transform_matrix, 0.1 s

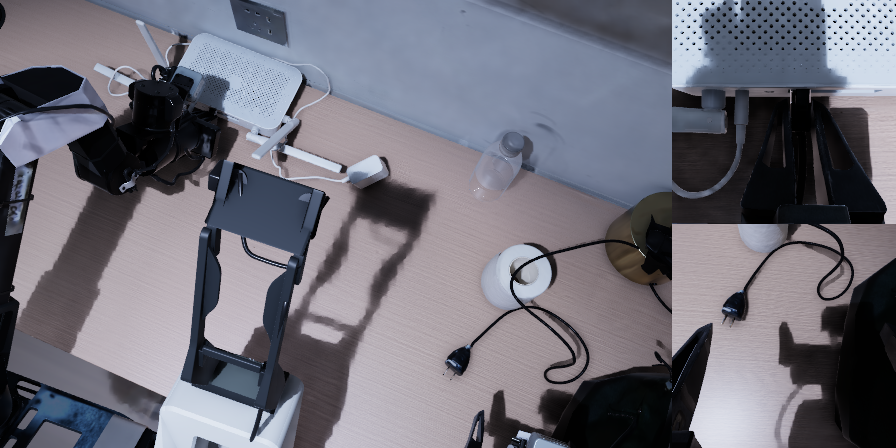R 131 -335 184, 80 -2 -60, -1 -100 3, 101. L 461 233 27, 72 -10 -69, -10 -99 3, 11. Camera 72 -117 1007, 28 9 -96, 32 -95 0
right matrix: 0.599 -0.010 0.800 0.131 0.016 -1.000 -0.025 -0.335 0.800 0.027 -0.599 0.184; gripper: 0.101
left matrix: 0.690 -0.103 0.716 0.461 -0.049 -0.994 -0.096 0.233 0.722 0.031 -0.691 0.027; gripper: 0.011

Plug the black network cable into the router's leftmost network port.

left matrix: 0.671 -0.097 0.735 0.471 -0.043 -0.995 -0.093 0.233 0.740 0.031 -0.672 0.035; gripper: 0.000
